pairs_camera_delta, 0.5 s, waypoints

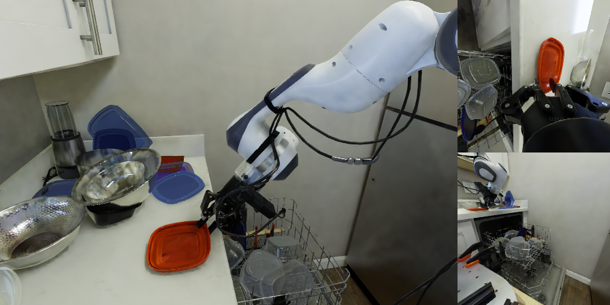R -64 208 709, -66 75 8, -69 -56 -45, 34. Camera 515, 1 -91 -40

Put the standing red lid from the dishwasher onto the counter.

position x=+66 y=-53 z=-3 rotation rx=+0.2 ry=-0.9 rz=+0.1 grip=+43
